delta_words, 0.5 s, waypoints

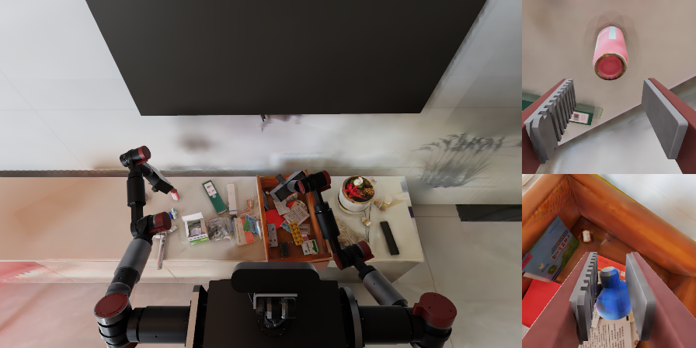R 71 1072 671, -20 83 52, 78 -19 60, 18. L -430 1140 714, 29 94 18, -68 7 73, 45. Camera 1236, -1 82 57, 100 1 0

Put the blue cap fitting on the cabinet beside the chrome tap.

R left 26 up 41 near 33 tipnear 5 cw 19 tipleft 18 close 15 L down 1 near 1 tipaway 0 close 1
